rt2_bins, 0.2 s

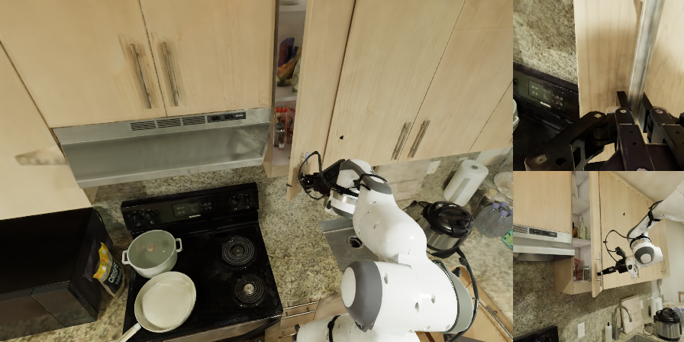R 562 -75 711, 85 44 -28, 47 -88 2, 13. Camera -218 289 1463, 74 -16 -65, -21 -98 0

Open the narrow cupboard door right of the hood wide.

0 117 112 128 127 128 140 254
